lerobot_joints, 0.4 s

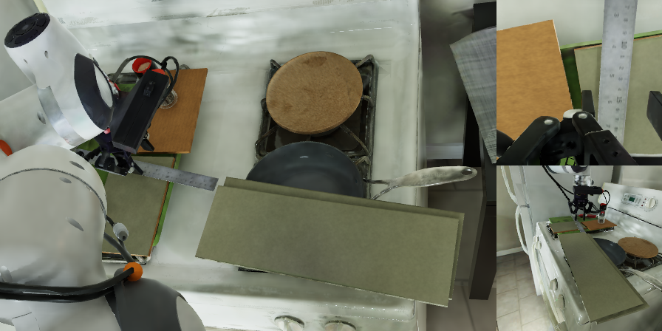R joints 6 22 11 -94 -5 115 -49, 640 177 106, -1 0 -100, -92 40 1, 46. Camera 109 -230 901, 50 22 -84, -5 -96 -28
{"j1.pos": 6.3, "j2.pos": 22.1, "j3.pos": 10.7, "j4.pos": -93.6, "j5.pos": -4.6, "j6.pos": 115.4, "j7.pos": -49.4, "grip.pos": 52}

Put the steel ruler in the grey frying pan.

{"j1.pos": 5.5, "j2.pos": 21.7, "j3.pos": 10.6, "j4.pos": -97.3, "j5.pos": -4.6, "j6.pos": 118.6, "j7.pos": -49.9, "grip.pos": 52}
